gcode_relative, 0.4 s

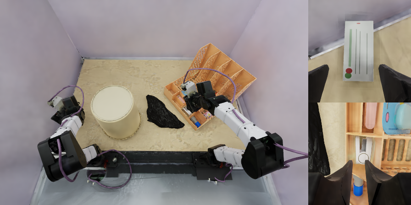R 279 -196 105, 48 33 -81, 60 -80 3, 21. L 229 502 66, 30 77 -57, 92 -39 -6, 82. Camera -110 11 857, 48 -1 -88, 0 -100 1

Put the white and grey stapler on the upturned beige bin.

T1 G91 G1 X8.7 Y4.2 Z-20.5 A-0.1 B0.3 C0.3 S19.8
T2 G91 G1 X6.8 Y14.3 Z-19.5 A0.5 B-0.7 C0.0 S76.8
